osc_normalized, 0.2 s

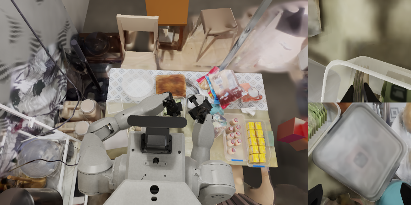R 444 -255 145, 55 0 -83, 51 -79 34, 89. L 423 -138 61, -13 -41 -90, -19 90 -38, 11. Camera -33 -4 1369, 38 2 -93, 4 -100 -1

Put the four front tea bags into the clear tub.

[0.000, 0.000, 0.000, 0.000, 0.000, 0.000, -0.98, 0.009, -0.002, 0.004, 0.000, 0.000, 0.000, 0.83]
